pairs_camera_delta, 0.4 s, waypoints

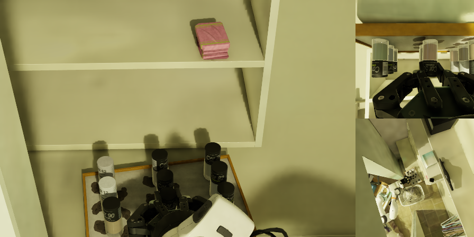R -15 122 845, -16 -28 95, -98 12 -13, 26. Camera 1504, -1 -77 -63

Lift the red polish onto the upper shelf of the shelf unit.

position x=+6 y=-90 z=-74 rotation rx=+0.0 ry=-0.1 rz=-0.2 grip=-26
